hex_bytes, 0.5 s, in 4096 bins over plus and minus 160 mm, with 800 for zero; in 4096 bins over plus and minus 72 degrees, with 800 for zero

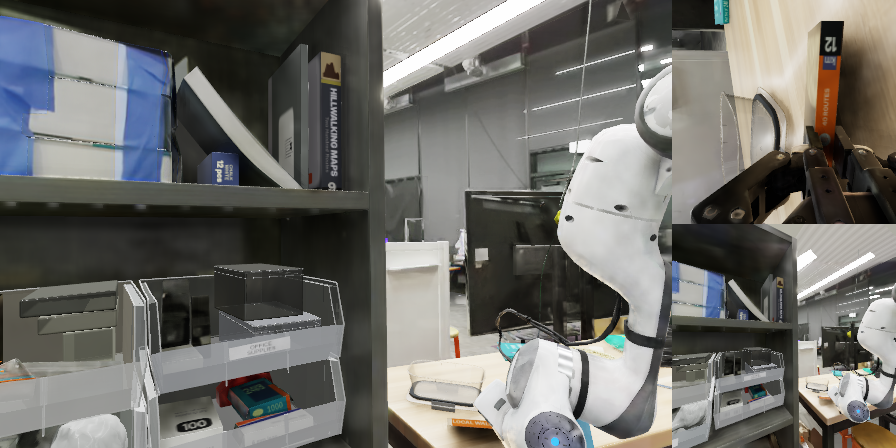R 351 399 814, 22 38 90, -6 92 -38, 15. Camera 449, 0 -2 100, 100 1 0

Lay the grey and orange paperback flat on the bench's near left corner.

7FE8E974E6DA7FC7F69C6
